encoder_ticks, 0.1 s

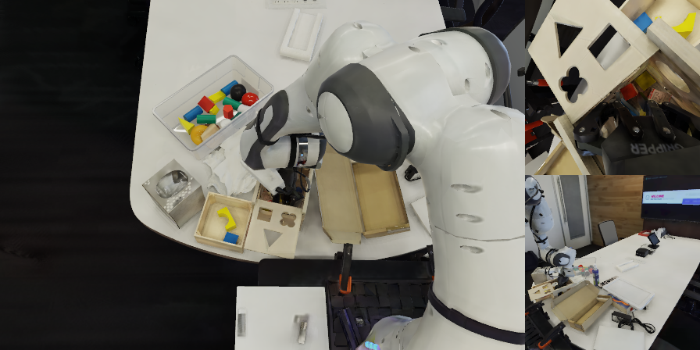R joints 24 46 2 -122 20 143 62, 367 228 48, -44 6 -90, 75 57 -33, 41. Camera -10 293 1008, 45 -2 -89, -1 -100 1
2326,2566,2069,666,2274,3676,2756,41

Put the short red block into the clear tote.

2323,2570,2070,667,2275,3682,2753,40
